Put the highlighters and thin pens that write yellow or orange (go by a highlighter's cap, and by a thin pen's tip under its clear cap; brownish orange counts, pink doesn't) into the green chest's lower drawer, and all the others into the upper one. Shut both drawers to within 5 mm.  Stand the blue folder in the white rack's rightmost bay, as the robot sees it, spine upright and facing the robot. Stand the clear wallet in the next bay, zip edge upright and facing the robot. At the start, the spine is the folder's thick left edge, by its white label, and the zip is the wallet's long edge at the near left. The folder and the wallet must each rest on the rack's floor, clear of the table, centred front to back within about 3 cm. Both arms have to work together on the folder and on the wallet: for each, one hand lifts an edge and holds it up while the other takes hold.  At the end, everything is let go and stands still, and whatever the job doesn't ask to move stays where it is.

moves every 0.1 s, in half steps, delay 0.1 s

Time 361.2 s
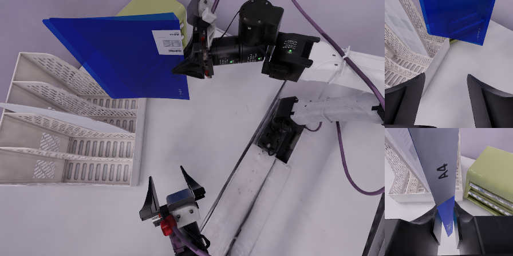C575 R492610316401515499500505600016 L489616256466508594594506534069

R497478509508502512490 L496474501509498499500
R497478509508502512490 L498480501506500498500
R497480509509502510490 L500484500
R497480509508502509490 L500484500
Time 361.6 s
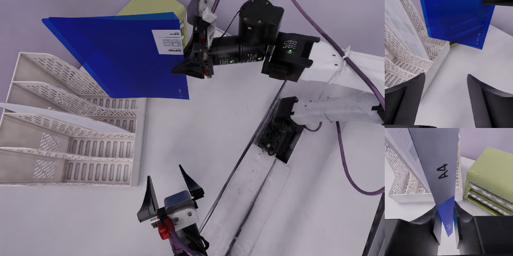C575 R492610316401515499500505600016 L488614256465506594594504535069

R497480509508502509490 L500484500
R488480508507502510490 L500484500
R480480506508502512490 L500484500
R457482505508504512490 L500484500
R439480503507506514490 L502484499
R423476504508508516490 L502486499
R416470508509510520490 L501486502
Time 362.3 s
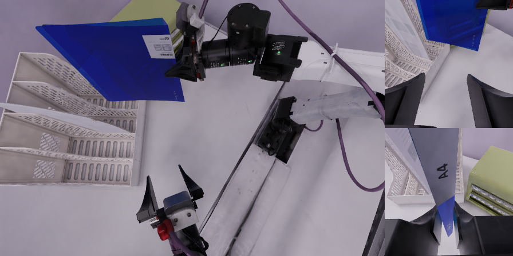C575 R486613315401517499499505600016 L488614256465505594594504535069

R415464514508512523490 L501490502
R417460517508512526490 L501490502
R421456519506512527490 L501490502
R424456520506510527490 L501490502
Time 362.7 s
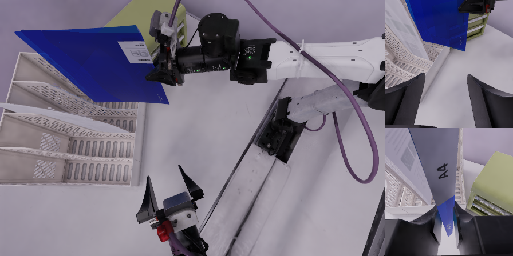C575 R474615315401517501502505600016 L488614256465505594594504535069

R428454522503506527490 L501490502
R431456520503504527490 L501490502
R443456519502504525490 L501490502
R452458515504504524490 L501492502
